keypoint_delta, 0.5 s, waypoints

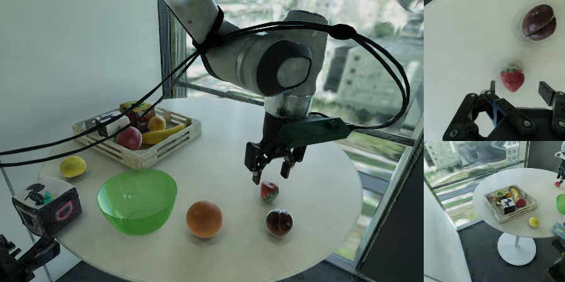R 152 368 488, -2 100 0, -93 -2 -37, 74. Camera 430, 2 49 87, 100 -4 0

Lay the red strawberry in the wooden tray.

R500540505500498499509501503
